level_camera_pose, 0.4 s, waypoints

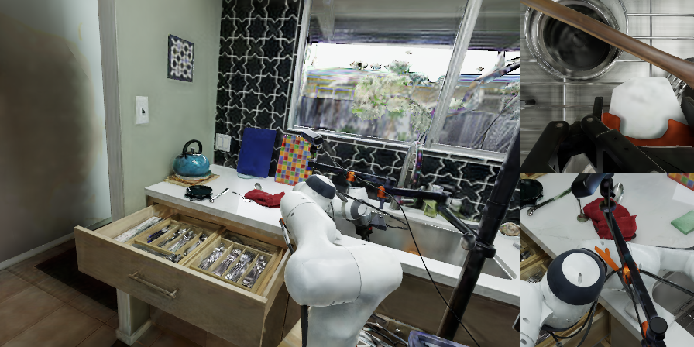R 605 669 1072, 33 93 -14, -38 -1 -93, 73. Camera 747, 3 28 96, 99 -11 0
R651667518533593486462499407073

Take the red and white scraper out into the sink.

R651672518530595488462500407034
